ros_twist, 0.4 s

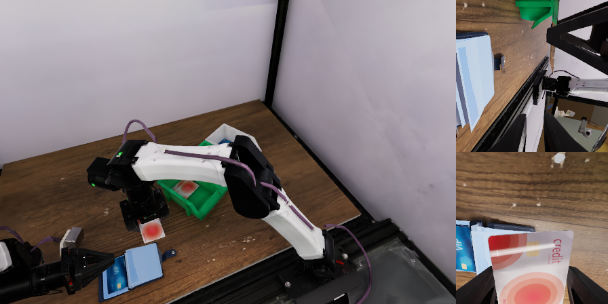R 259 66 103, -1 7 -100, 9 -99 -7, 53. L 202 173 103, 3 -96 -27, 3 -27 96, 12. Camera -117 0 707, 64 -27 -72, -39 -92 0

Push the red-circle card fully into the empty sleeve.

right_twist: {linear: {x: -0.028, y: 0.030, z: -0.016}, angular: {x: 0.00, y: 0.00, z: -0.01}}
right_gripper: {position: 0.050}
left_twist: {linear: {x: 0.000, y: 0.000, z: 0.000}, angular: {x: 0.00, y: 0.00, z: 0.00}}
left_gripper: {position: 0.012}
